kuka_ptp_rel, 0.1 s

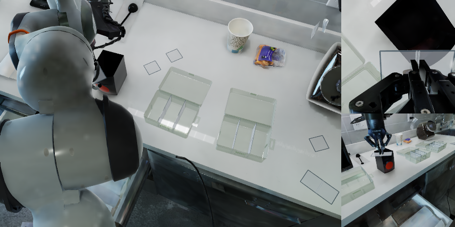R joints -12 10 28 -115 -5 124 -107, 561 154 141, 1 0 -100, -81 -58 -1, 6. Camera -1 -151 962, 45 4 -89, 9 -100 0

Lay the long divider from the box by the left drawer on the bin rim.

PTP_REL {A1 0.05, A2 0.13, A3 -0.02, A4 -0.05, A5 -0.16, A6 0.15, A7 0.13}
GRIP(2.4)
